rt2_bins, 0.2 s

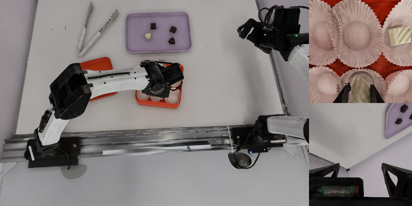R 351 -371 184, 67 13 -73, 29 86 42, 90. L 208 -17 43, 27 -6 -96, -25 -97 -1, 25. Camera -151 18 890, 34 -2 -94, -6 -100 0

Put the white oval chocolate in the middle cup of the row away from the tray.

0 128 128 128 128 128 128 0 128 127 129 128 128 128 198
